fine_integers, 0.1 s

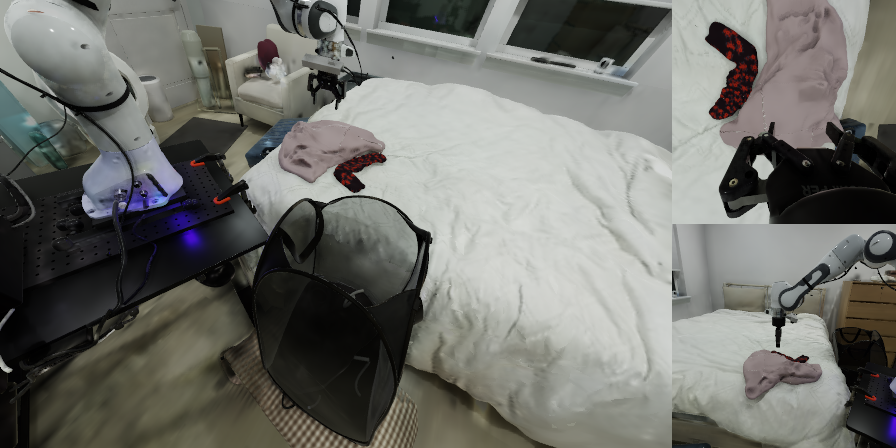R 646 70 256, -2 0 -100, -53 85 1, 87. Camera 46 -698 637, 47 48 -74, 78 -62 9
64581,6985,25642,8563,-30018,-57,8735

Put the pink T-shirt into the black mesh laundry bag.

66034,6730,25041,9123,-29991,-36,8736
